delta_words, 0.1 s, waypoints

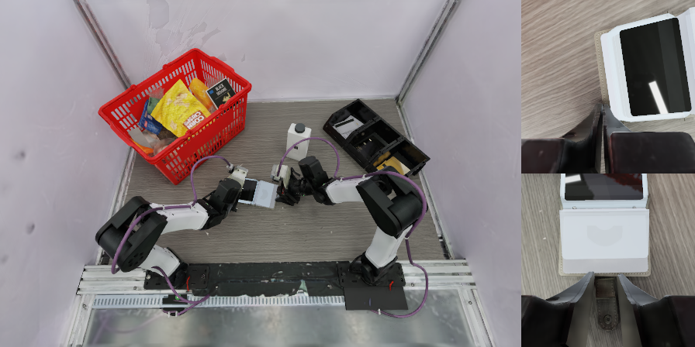R 35 933 450, -80 56 20, 23 -1 97, 27. L -138 933 450, 13 65 75, 92 19 -33, 0. Camera 952, -3 86 50, 100 3 0

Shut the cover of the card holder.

R right 2 down 4 near 2 tipnear 1 ccw 1 tipright 1 open 1 L right 17 up 23 away 11 tipaway 4 tipright 4
